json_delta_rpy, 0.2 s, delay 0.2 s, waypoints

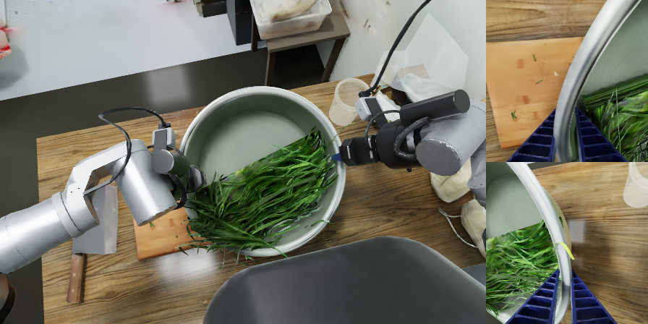R 366 -255 188, 37 34 -87, 5 -94 -34, 17. L 393 95 151, 28 -16 -95, -11 -98 14, 24. Camera 142 20 922, 33 -8 -94, -23 -97 0

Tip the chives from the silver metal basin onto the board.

{"right": {"position": {"x": 40.9, "y": 36.6, "z": 15.5}, "rotation": {"roll": -0.9, "pitch": -5.8, "yaw": 4.1}, "grip": 0.00}, "left": {"position": {"x": 18.8, "y": 33.9, "z": 7.3}, "rotation": {"roll": -1.2, "pitch": -3.4, "yaw": 2.5}, "grip": 0.00}}
